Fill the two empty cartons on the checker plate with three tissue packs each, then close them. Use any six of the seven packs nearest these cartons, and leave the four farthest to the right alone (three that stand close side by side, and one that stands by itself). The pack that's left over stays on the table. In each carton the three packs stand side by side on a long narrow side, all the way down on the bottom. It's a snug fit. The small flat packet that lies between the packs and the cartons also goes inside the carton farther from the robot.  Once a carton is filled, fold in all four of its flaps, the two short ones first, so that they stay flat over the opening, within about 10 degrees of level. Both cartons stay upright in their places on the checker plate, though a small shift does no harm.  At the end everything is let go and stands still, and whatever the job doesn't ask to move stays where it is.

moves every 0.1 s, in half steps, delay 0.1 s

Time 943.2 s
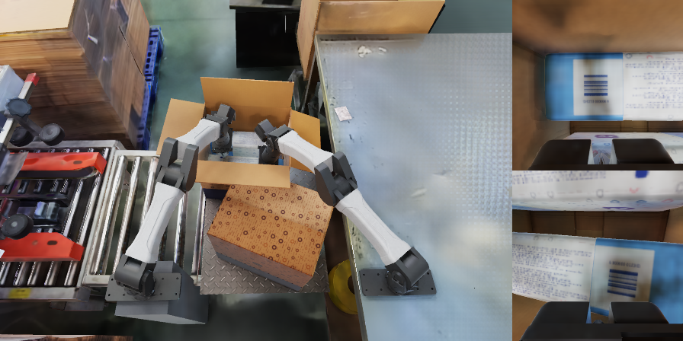C562 R505765382475597505597526494000 L470767410502595532600500494000

R512546486492502496500 L493516468487500502500
R511540484492502496500 L493516468488500504500
R512540483492502496500 L493516468487500502500
R512538483492502496500 L493516468487500502500
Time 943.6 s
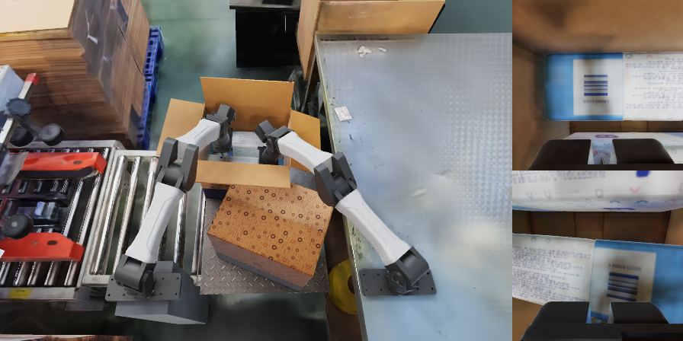C562 R505766382475597505596526495000 L470767410502595532600500494000

R512538483492502496500 L493516468487500502500
R514536485492502496500 L493516468488500504500
R514538485494502495500 L493516468487500502500
R514536485494502495500 L493516468487500502500
R512532486494502495500 L493516468488500504500
R508522491495502496500 L493516468488500504500
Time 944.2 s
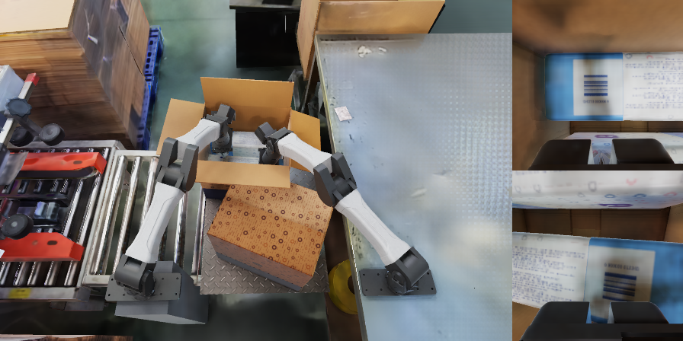C562 R506768381475597503597525494000 L470767410502595532600500494000

R506514495 L491516469488500504500
R505510494 L491514469488500504500
R505510494 L493514468488500504500
R506508495 L491514469488500504500
